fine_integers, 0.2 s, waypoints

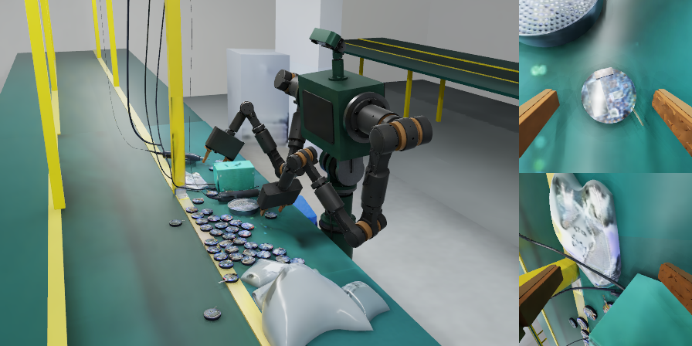R 353 -428 82, 55 0 -83, -83 2 -55, 72. L 253 0 29, 6 -55 -84, -99 -11 0, 66. Camera 921 1670 832, -33 -88 -34, -94 35 0
35260,-42798,8158,-18691,19021,-5683,7190,25257,28,2856,20025,-17981,6006,6570

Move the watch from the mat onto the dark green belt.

35174,-43004,8168,-18687,19019,-5692,7094,25111,-287,2684,19988,-17911,5975,6581
